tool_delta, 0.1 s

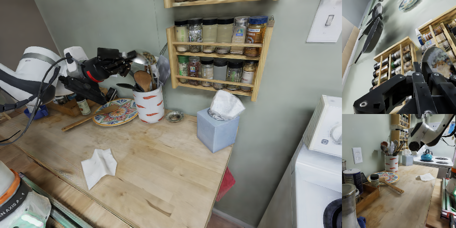R -126 140 511, 95 -28 -12, 29 77 56, 8. Camera 513, -5 58 81, 100 8 0

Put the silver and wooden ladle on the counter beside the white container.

R495465507498496498492
